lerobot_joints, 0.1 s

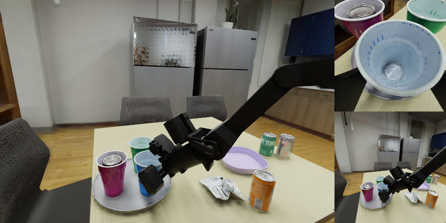R joints 33 119 63 17 1 0, 435 284 76, 65 41 -64, 54 -84 1, 85. Camera 19 425 393, 88 -39 -26, -40 -92 3
{"j1.pos": 33.3, "j2.pos": 119.1, "j3.pos": 63.0, "j4.pos": 16.6, "j5.pos": 0.6, "j6.pos": -0.1, "grip.pos": 99}

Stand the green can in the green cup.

{"j1.pos": 33.3, "j2.pos": 116.9, "j3.pos": 61.1, "j4.pos": 16.2, "j5.pos": 0.3, "j6.pos": 0.1, "grip.pos": 99}
